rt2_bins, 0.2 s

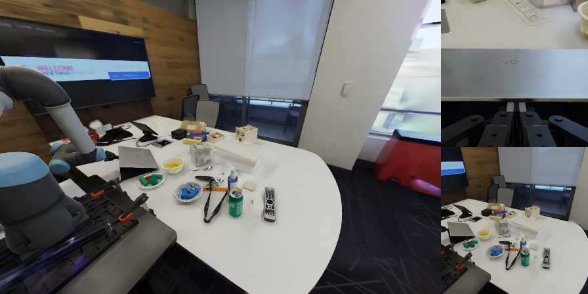R 391 458 98, 78 -38 -49, -44 -90 1, 1. Camera 18 -578 592, 76 46 -46, 51 -86 -3

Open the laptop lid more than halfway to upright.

0 132 126 136 128 128 128 254
